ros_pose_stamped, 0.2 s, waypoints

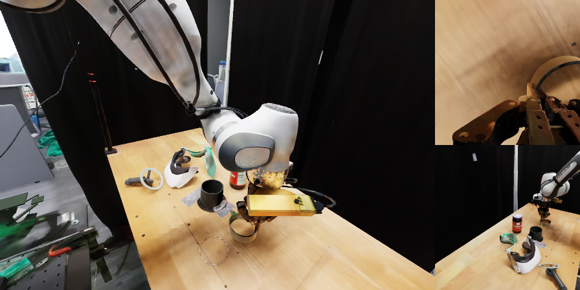R 613 -93 43, -1 -2 -100, -87 49 0, 3. Camera 320 -324 480, 48 75 -46, 85 -52 4
pose: {position: {x: 0.6129, y: -0.0930, z: 0.0427}, orientation: {x: 0.503, y: -0.864, z: 0.006, w: 0.011}}
gripper: {position: 0.0031}

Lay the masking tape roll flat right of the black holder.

pose: {position: {x: 0.6219, y: -0.0827, z: 0.0183}, orientation: {x: 0.503, y: -0.864, z: -0.003, w: 0.001}}
gripper: {position: 0.0431}
